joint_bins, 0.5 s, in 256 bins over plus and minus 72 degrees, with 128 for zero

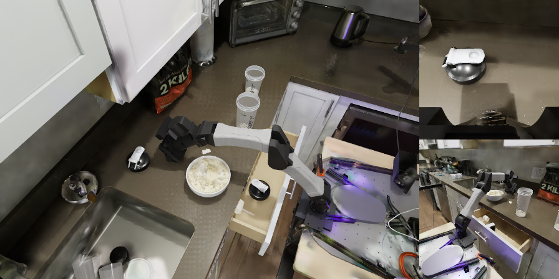R joints 10 137 129 -34 0 1, 609 102 23, 74 11 -67, 15 -99 0, 48. Camera 199 600 928, 26 -56 -79, -90 -43 0

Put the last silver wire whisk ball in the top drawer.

127 100 113 133 127 127 128
